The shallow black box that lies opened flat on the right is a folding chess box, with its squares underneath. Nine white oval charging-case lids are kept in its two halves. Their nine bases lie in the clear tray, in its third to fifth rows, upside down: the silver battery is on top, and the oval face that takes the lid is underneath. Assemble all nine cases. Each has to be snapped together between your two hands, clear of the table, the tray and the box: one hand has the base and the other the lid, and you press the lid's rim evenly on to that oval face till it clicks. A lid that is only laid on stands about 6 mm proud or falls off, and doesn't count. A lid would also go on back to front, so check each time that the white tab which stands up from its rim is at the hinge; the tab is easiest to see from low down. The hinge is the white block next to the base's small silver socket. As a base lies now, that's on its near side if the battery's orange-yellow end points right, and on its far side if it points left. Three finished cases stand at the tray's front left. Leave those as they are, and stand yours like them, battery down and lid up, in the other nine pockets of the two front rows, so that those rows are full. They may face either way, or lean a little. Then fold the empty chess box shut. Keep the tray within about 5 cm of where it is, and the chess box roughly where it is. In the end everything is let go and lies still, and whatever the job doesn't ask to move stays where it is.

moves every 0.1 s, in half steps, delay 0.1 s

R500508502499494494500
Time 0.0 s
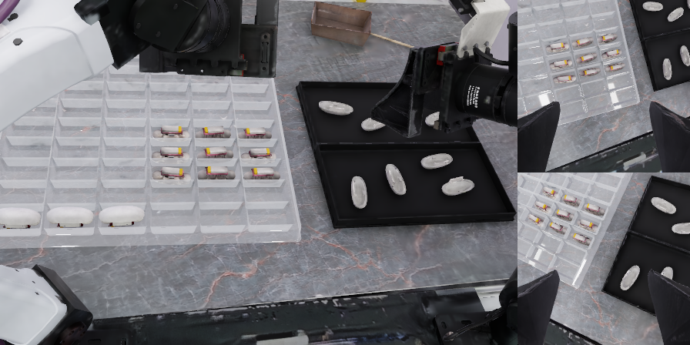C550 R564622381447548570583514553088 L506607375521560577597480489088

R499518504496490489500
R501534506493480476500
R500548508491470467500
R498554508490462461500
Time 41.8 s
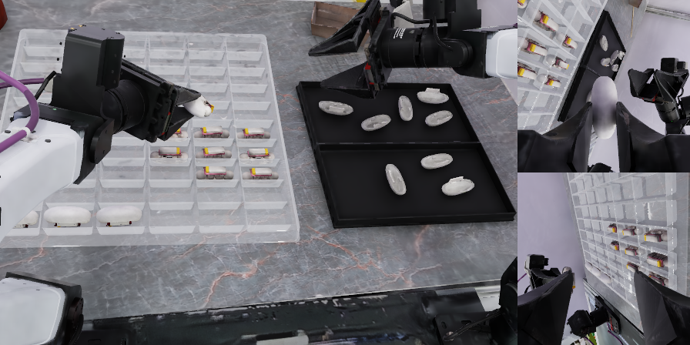C550 R545642418423552537552585491062 L496642390538548579521413543023

R543580520473484435513 L417542466448466532490
R547576520473484437509 L416540463450466532490
R550576517473486437507 L414538461450466532490
R552574515473486437500 L415538459452466533490
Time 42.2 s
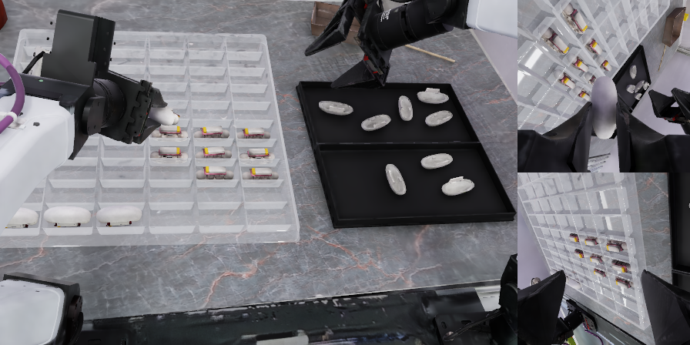C550 R548649426439573529574566489076 L485646387517568572524427563023

R552570513473486437500 L413538459450464532490
R552568513471486434500 L413540457450464532490
R553566511471486434500 L413536457450464532490
R551566509471486434500 L411532456450462532490
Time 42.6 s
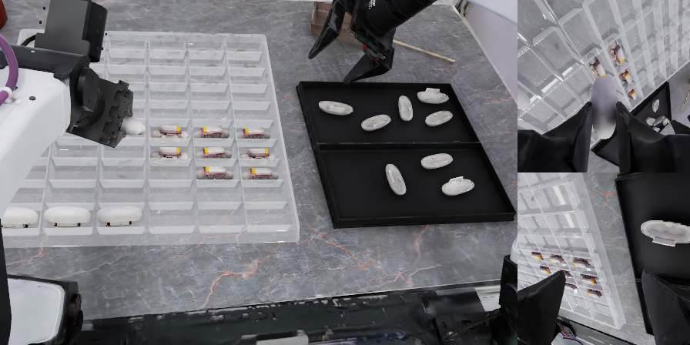C550 R554654434459588523589544488076 L473649383496581559522444580023

R548568496469486436500 L411530456450462530490
R545568489468486438500 L411528456452460531490
R540566474470488449500 L412526454452460531490
R535564463472490457500 L412524454452460533490
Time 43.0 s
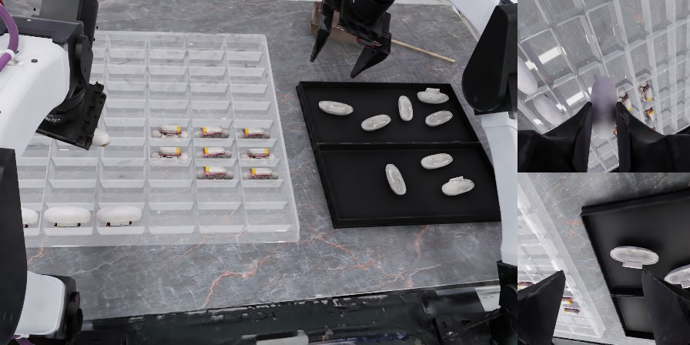C550 R557661442482597517597520490076 L462653379476589540516463592023

R531548451474492470500 L414520455454460533490
R521528461482494480500 L418518456456462531490
R511518470486496487500 L433512459463468527490
R507516475488496491500 L443510461468472524490
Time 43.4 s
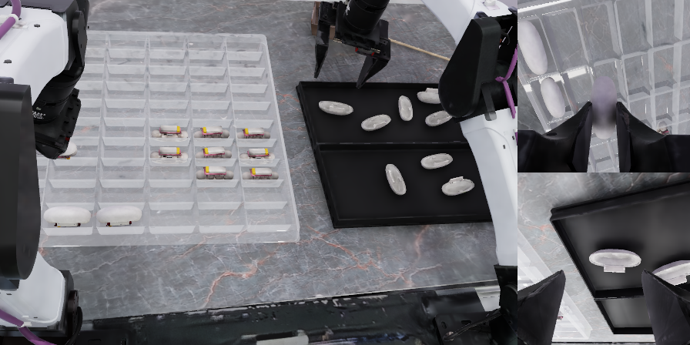C550 R561665440493599510599508491076 L451657376460590518504482598023

R503516476487496493500 L452508465473476521490
R501516476489496494500 L458508468475478519490
R500516480489496494500 L463506472476480517490
R502516482491496494500 L469504475478482516490
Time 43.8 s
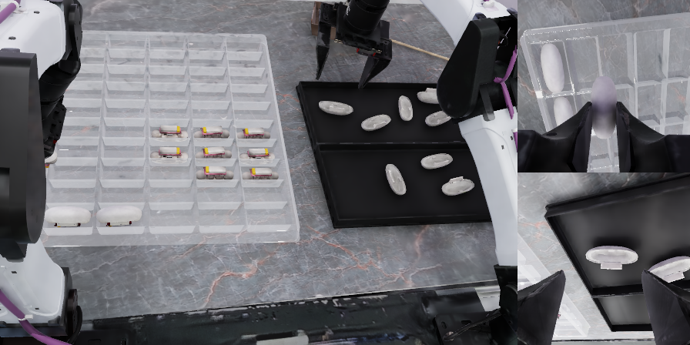C550 R561665439495599509599506491076 L446659374453588507497490599023

R503516488493498496500 L476504478481484514490
R505508497 L480508479483486513490
R504500501 L482510478483488511490
L486510481483488511490
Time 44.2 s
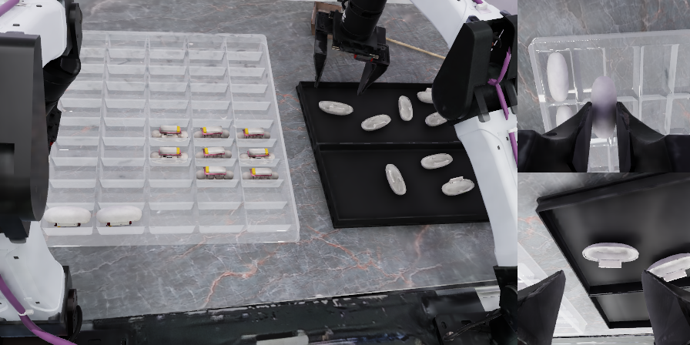C550 R561668437497600504600503493076 L443661373449586500492495600023

L488506481486490509490
L490504481486492509490
R501498504 L490498481488494508490
R501496504 L492496482488494508490
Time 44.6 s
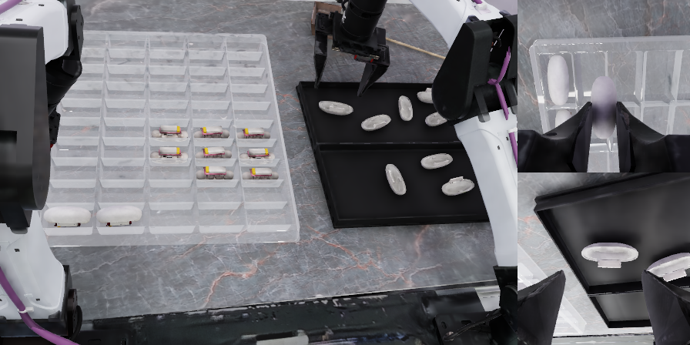C550 R561668436497600504600503493076 L442662373448585497490497599023

R501496506 L492498482488494508490
R499496506 L492498482489496506490
R499496504 L494498482489496506490
R497496503 L495496487493498505490
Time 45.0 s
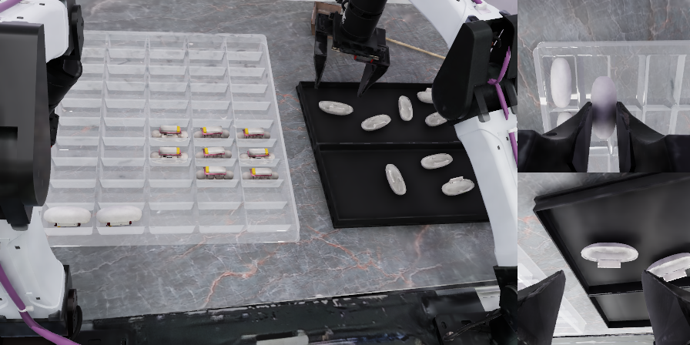C550 R561668436497600504600503493076 L442662372446584495488499599023

R499496504 L498496491
R498494502 L499498494
R500494502
R498494502
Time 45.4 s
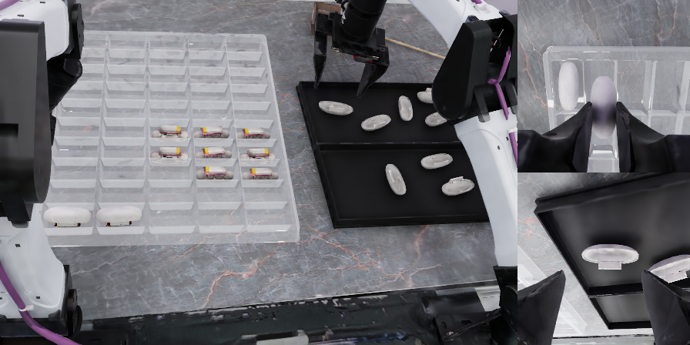C550 R561668437497600504600503493076 L441662370445583492487501599023

R500494500
R500494500
R500494500
R500494500
R498494500
R500494500
R500494500
R500494500
R500494500
R500494500
R500494500
R498494500
R498496500
R506500493497498497500 L497506497
R513506486493498492500 L492512490
R513508486493498492500 L490532488
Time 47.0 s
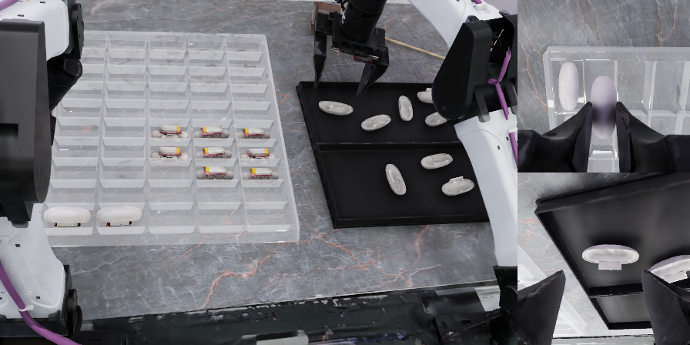C550 R561668437497600504600503493076 L441662370445583492487501599023

R510512490493498492500 L491550484
R510514492495498495500 L492554488
R510516494495498495500 L493550494
R508532493491498494500 L494542501
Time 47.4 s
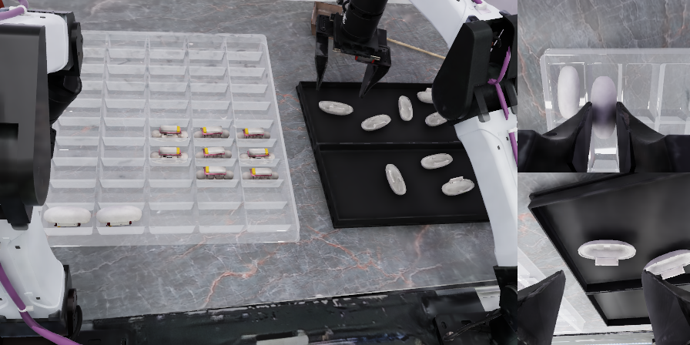C550 R562668435499600503600502493076 L440667369445583493488500599023

R508542491489498494500 L494540499
R508544491490498492500 L493534494495500497490
R508554490488498491500 L494526490492500498490
R509560488486496491500 L494520489492500498490
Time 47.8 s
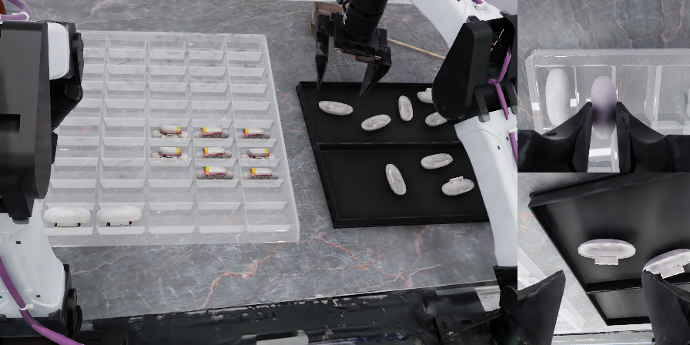C550 R562668435499600502600502493076 L440670371444583495488498599023

R511566488486498491500 L497520485492500498490
R511568488484498490500 L497518485492500498490
R511572486484498490500 L498518483492500498490
R509576486482498490500 L499516485492500498490
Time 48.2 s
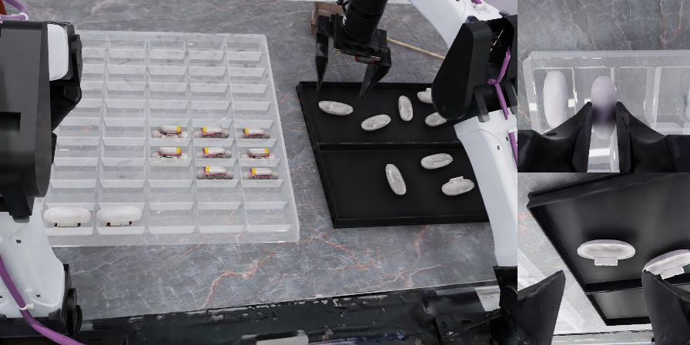C550 R562668435499600502600501493076 L440671371444583495488498599023

R509572486484498490500 L500512490495500497490
R509566488484498490500 L501506496
R509558488486498491500
R510552490488498491500
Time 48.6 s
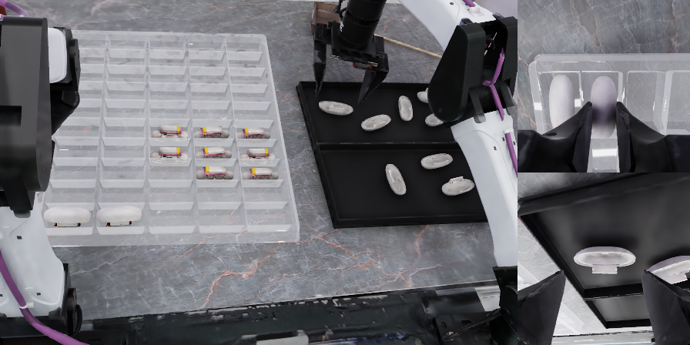C550 R562672435500600499600500493076 L439672369445583492488501599023

R511548488489498494500
R510546490489498494500
R511548488487498493500
R506538491491498494500
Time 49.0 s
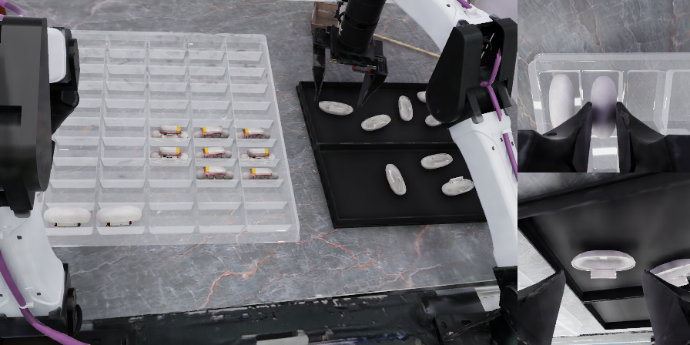C550 R563673434501600497600499494076 L439673369446584493488501599023

R506534493493498494500
R503516497
hold
hold
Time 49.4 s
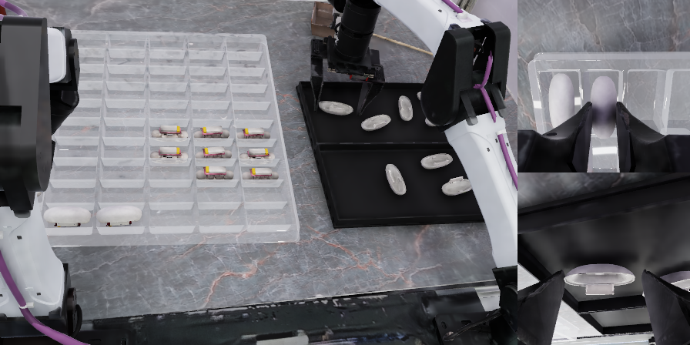C550 R563678433503600494600496494076 L440673369446584493488501599023

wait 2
R496498499 L500504500
R492498500 L498508500
R494498501 L500508500500500502514
R493498505 L500506500500500502505
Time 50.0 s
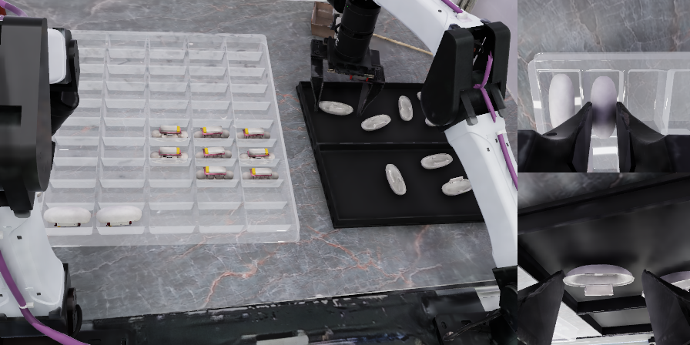C550 R564678433504600494600496495076 L440673369446584493488501599023

R494498501
R494498501
R494498501
R494498501
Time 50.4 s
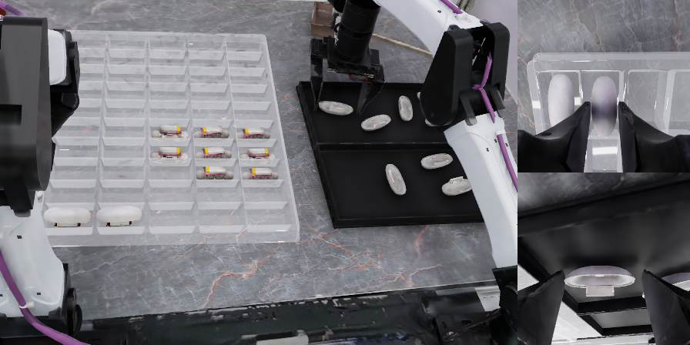C550 R563678434504600494600496495076 L440673369446584493488501599028

R494498501
R496498499 L498490502
L497480503
R497500497500500500472 L497460503
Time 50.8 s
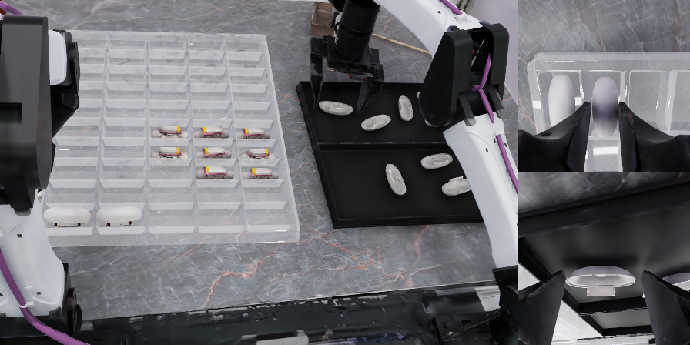C550 R563678434503600495600496495076 L440674369446584492488502599028

R496500499500500500472 L497440503
R499484496500500500479 L499430506502500500500
R502468492500502500491 L503430507506502499500
R505458487502498502491 L520434511514510493505
